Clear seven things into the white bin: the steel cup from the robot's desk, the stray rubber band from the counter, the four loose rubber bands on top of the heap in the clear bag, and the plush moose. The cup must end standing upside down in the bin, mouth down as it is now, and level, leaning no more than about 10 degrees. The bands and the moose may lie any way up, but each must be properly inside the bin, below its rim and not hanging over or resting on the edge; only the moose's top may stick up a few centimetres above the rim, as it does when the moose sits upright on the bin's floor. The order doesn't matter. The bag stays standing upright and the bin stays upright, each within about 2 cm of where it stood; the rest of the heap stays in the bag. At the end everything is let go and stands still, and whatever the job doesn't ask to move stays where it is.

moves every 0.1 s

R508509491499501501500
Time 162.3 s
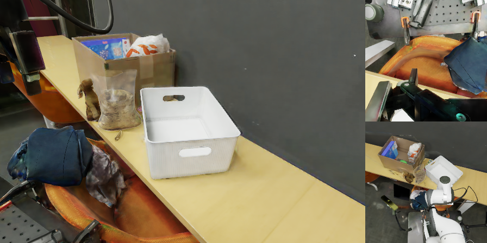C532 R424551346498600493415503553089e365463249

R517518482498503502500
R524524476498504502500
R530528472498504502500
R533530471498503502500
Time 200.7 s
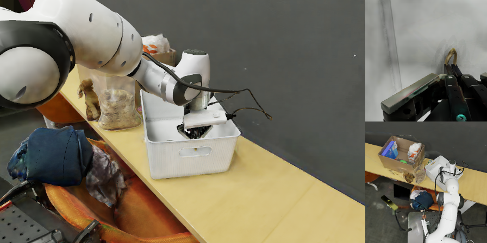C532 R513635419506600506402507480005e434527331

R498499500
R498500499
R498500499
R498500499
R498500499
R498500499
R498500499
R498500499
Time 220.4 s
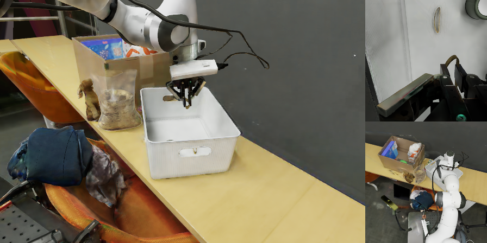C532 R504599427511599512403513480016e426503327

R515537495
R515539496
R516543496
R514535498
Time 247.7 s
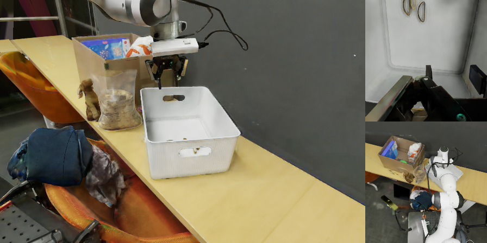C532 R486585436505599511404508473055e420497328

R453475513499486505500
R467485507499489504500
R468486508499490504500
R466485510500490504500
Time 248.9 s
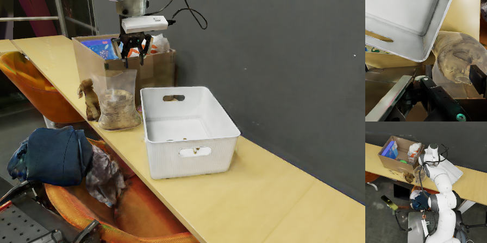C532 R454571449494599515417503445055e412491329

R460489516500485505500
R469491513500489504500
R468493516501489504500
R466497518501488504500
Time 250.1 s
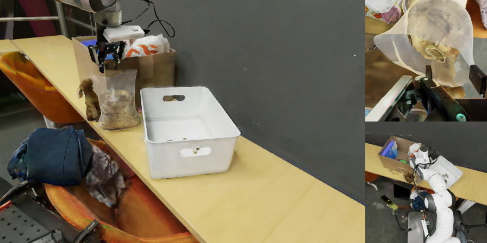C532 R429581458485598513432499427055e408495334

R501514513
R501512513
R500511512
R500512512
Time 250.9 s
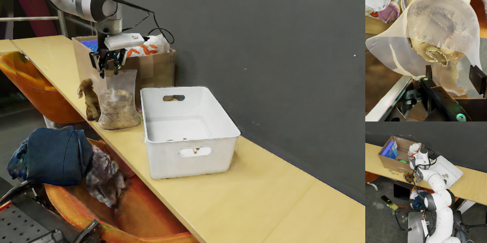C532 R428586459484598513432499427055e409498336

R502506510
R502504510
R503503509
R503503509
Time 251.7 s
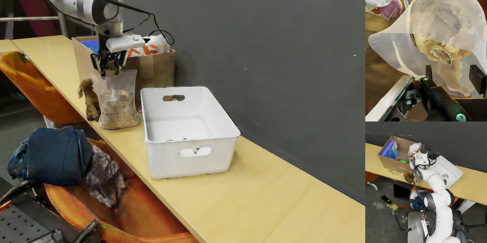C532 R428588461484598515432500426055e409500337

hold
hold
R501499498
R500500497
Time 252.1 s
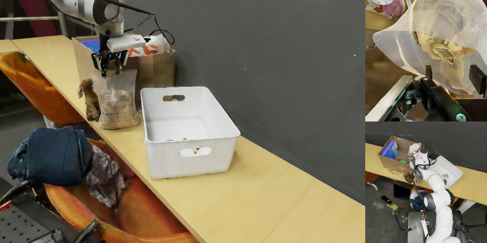C532 R428588462484597516432500426055e409501337

R500500496
R500500496
R500500496
R500500496
R500500496
R500500497
R500500497
R500499498
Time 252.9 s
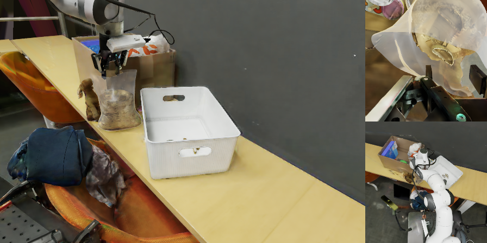C532 R428588462484598515432500426055e409501337

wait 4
R498513501
R496524504499501500500
R496531506
R495534508
R497532511
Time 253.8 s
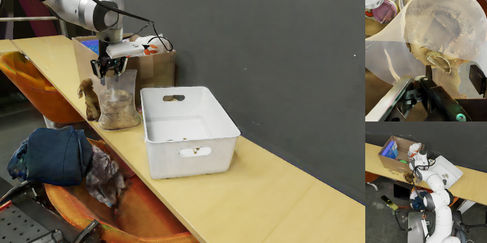C532 R427594460484598512433498426055e409503339

R498527514503503499500
R500520514504503499500
R500516514504503499500
R500514513503503500500
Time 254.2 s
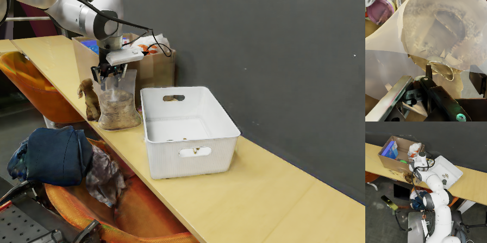C532 R426600461484598511433498425055e409506340

R500513513503503500500
R501514513503503500500
R501514514503503500500
R501514514504503500500
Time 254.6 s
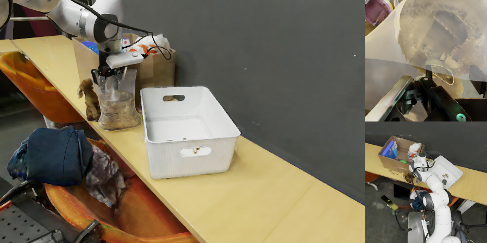C532 R425603461484598511433497425055e409507341

R501511514504503500500
R501508514504503499500
R502506513503503499500
R501505513503503500500
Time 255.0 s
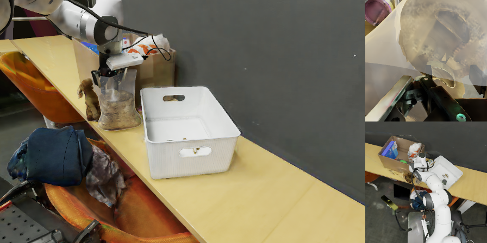C532 R425604461484598511433498425055e409507341

R501505512503503500500
R501505512503503500500
R501505511503503500500
R501505508
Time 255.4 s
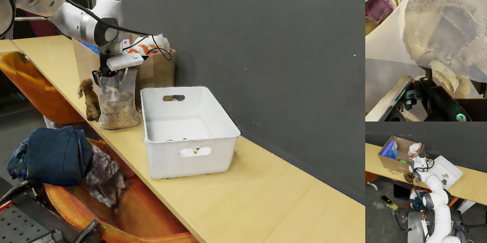C532 R426605464484598514432499427055e409509342

R500503504
hold
hold
R500497500
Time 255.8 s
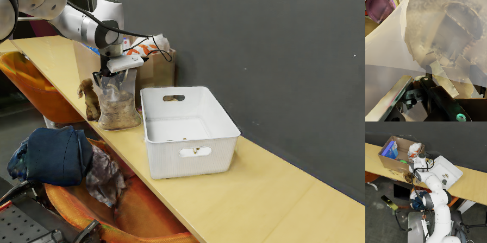C532 R426606465484598515431500428055e409510342

R500497499
R499498499
R499499499
R499499499
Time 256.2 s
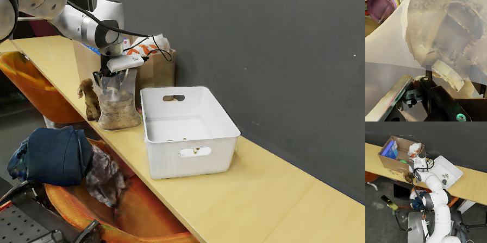C532 R426606465485598515431500428055e409510342

R499499499
R499499499
R499499499
R499499498
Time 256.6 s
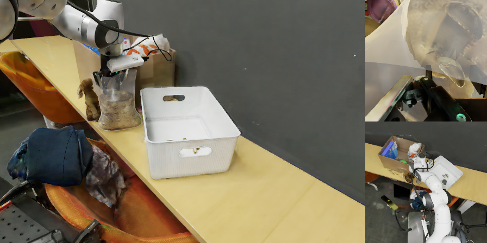C532 R426606465485598515431500427055e409510342

R499499499
R499499498
R499499498
R500499498
R500499498
R500499498
R500499498500500500460
R500499498500500500460
R500499498499500500460
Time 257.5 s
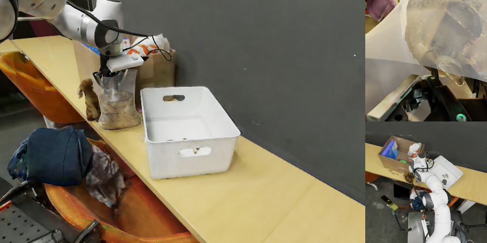C532 R425605465484598515431500427036e409510342

R501500498499500500460
R501500497499500500470
R501501497499500500480
R501501497499500500480
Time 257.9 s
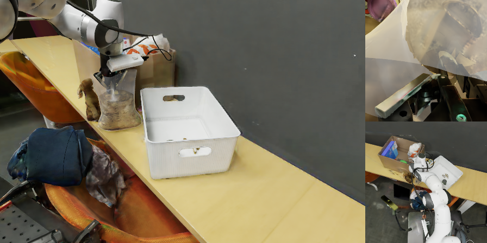C532 R426605465484598515431500427020e409510342

R500501498499500500480
R500501498
R500501498
R500501498
R500501498
R500501498
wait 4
R504483497
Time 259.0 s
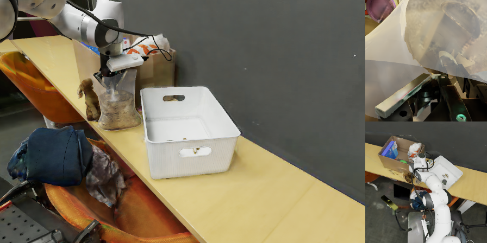C532 R426605464484598514431499427020e409509342

R507466494
R510445493
R511430493
R510421493
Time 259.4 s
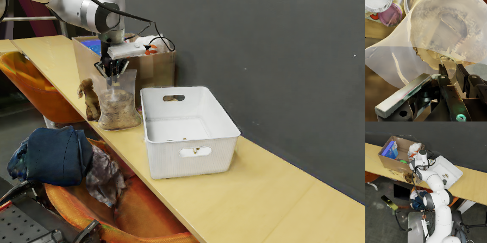C532 R429595462485598513431499428020e409505340

R509419494
R521432490502504501490
R534445486502508500490
R542468485502510500490
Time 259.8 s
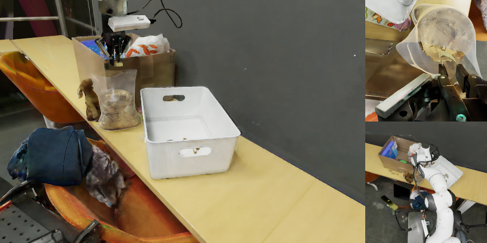C532 R437571456489599513428501431020e409495334

R544487485502511499490
R543499485502512499490
R527503492502509500490
R526503494503509499490
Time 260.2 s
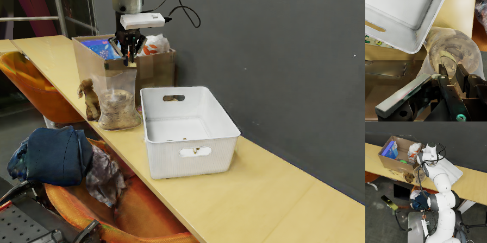C532 R451571450492599511421500439020e412493330

R529502495504509498490
R536502493504510497490
R529500497505508498490
R531502496505509497490
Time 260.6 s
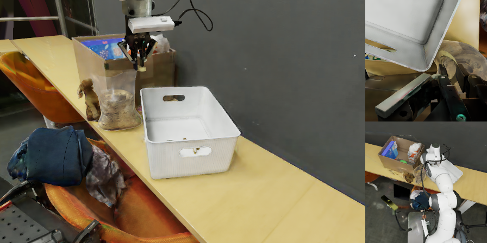C532 R461572445495599511416501446020e414492329

R533504496505510497490
R537506494504511496490
R529504498504508497490
R531506497504508497490
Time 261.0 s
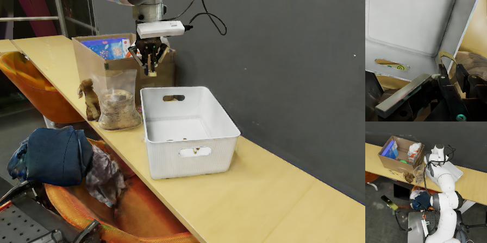C532 R470574440498599511411503454020e416492327

R533508497505509496490
R538512496504511495490
R530510500504509496490
R531513500504509495490
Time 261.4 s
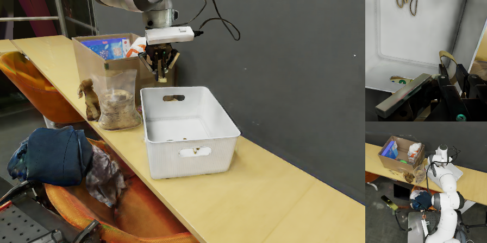C532 R479577435501599510407505463020e418492326

R533517501504509495490
R538522500504510494490
R531519504504508495490
R531524505504507496490
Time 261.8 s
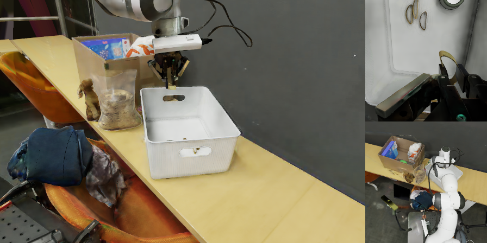C532 R489583430506599509404508473020e420494326

R531528505504507496490
R534532504504507495490
R528526508505505495490
R526530509505503496490
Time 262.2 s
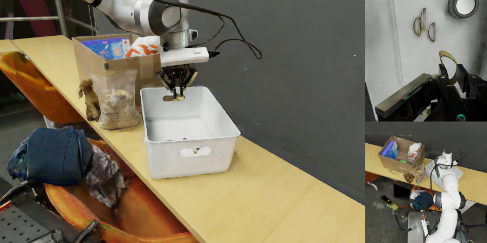C532 R496591427508599508402510480020e422497326

R524534510505501497490
R526540509505500497490
R522532511505499497490
R522535511504499497490
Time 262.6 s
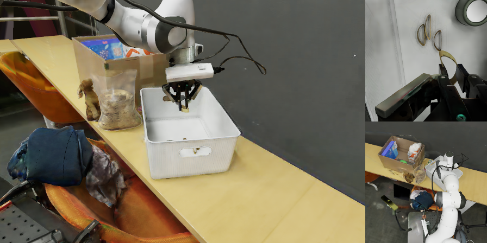C532 R501601424508599508402510483020e425502327

R521537512504498497490
R523541513505497497490
R520534515505497497490
R522536515505497497490
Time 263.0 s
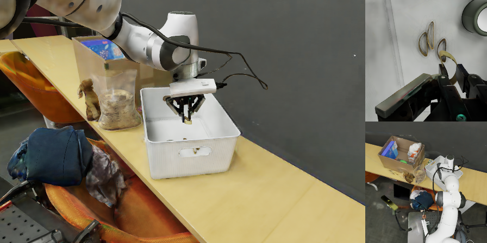C532 R504611422508599507402509484019e428507328

R523538515505496496490
R523539515505496496490
R520530515505496496490
R520528516505496497490
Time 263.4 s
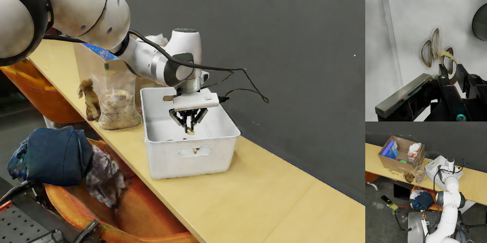C532 R507622421508599508402509484019e431513329

R519523516505496496490
R518521516505496496490
R516517516505497496490
R515515516504497497490
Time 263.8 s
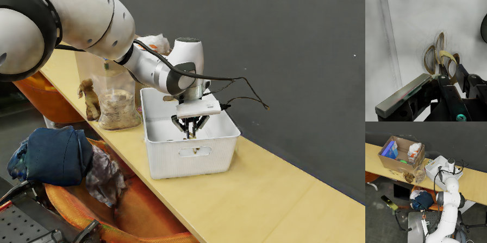C532 R509627421508599508402509484019e432518330

R515514516504496497490
R515513516504496497490
R514513514504496497490
R513513514504497497490
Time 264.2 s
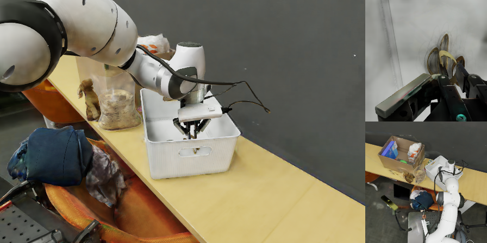C532 R510630421508599508402510484019e433521330

R512513514504497497490
R512511514504497497490
R511509514504496497490
R511506514504496497490
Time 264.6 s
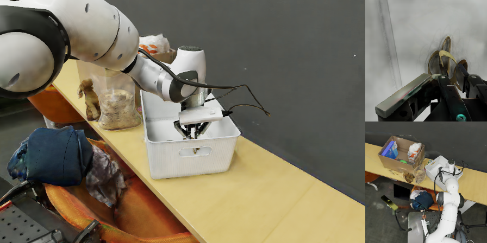C532 R511632420508599508402509484019e433523331

R510504514504496497490
R510503515504497497490
R509503514504497497490
R509503514504497497490
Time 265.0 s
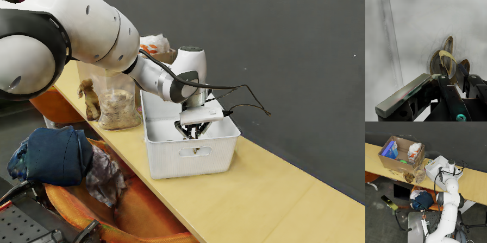C532 R512632421509599509402510483019e433524331

R508503513504497497490
R506502511503498498490
R503501508
R500499506
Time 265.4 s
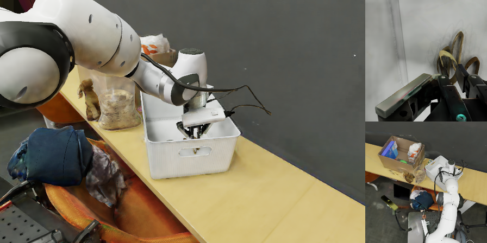C532 R514634423511599511403513481019e434527331

R498498504
R498498502
R498499500
R498499499
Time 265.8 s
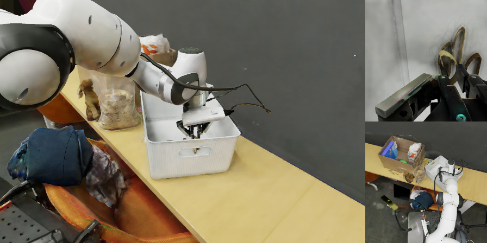C532 R514633425511599512403513481019e433528331

R498500498
R498500498
R498500498
R498500498
R498500498
R499500498
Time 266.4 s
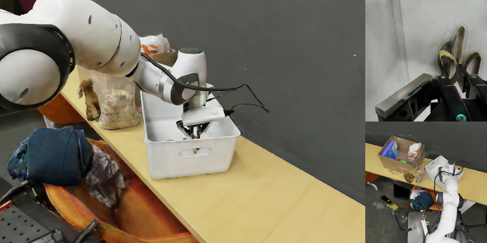C532 R513633425511599512403513481019e433528331

R499500497
R499500497
R499500497
R499499498
R500498498
R500498499
R500498499
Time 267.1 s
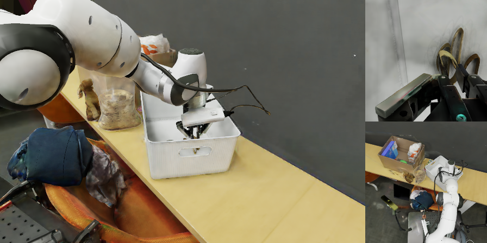C532 R513634424510599512403513481019e433528331

R500498499500500500519
R500498499500500500519
R499498499500500500519
R499498500500500500510
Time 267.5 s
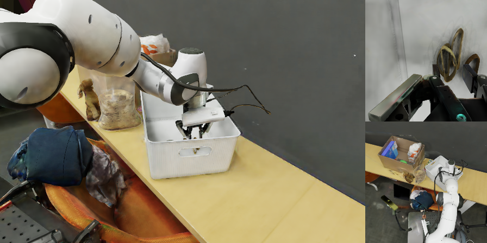C532 R513633424510599512403513481038e434527331

R499499500
hold
hold
hold
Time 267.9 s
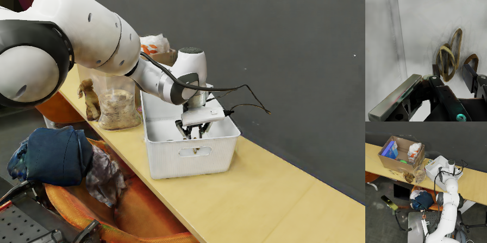C532 R513633424510599512403512481037e433526331

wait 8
R494478503500500500507
R488456506500500500507
R481435508500500500505
R475423507
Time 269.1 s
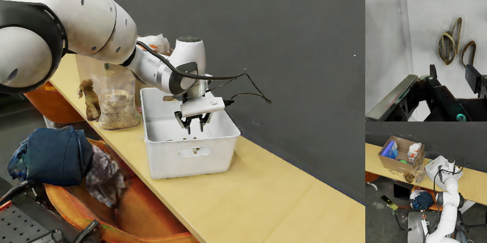C532 R513625427512598514403515481045e432522331

R469421504
R466423501497502503500
R459430501496501503500
R455435503496500503500
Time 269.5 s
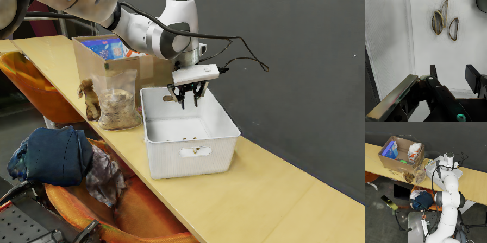C532 R506601431512598515403515480044e427507329

R447444508495493502500
R441450511494487502500
R443462511493485502500
R449471509493484501500
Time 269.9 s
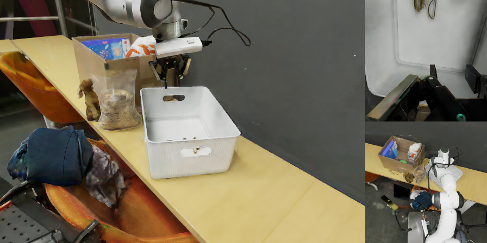C532 R490584437509599515405513470044e420496328

R457478507493485500500
R472486501493489499500
R474487502493490498500
R472486504493489498500
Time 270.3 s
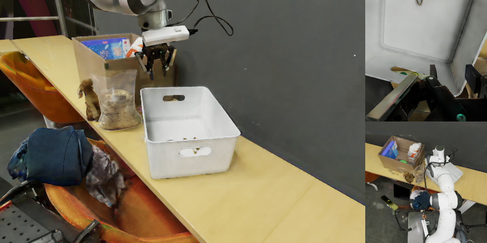C532 R476578441506599512410510458044e415493328

R467483507494488498500
R474485505495490498500
R474484507494489498500
R472485507494488498500
